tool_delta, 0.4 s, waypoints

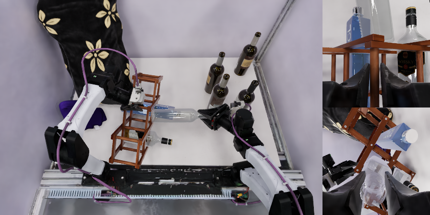R 160 779 409, -61 29 74, 15 96 -25, 31. L -107 744 424, 80 59 -7, -21 17 -96, 12. Camera 968, -2 87 49, 100 3 0

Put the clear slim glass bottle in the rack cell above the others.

R493495510502502505469 L500500500500500500488
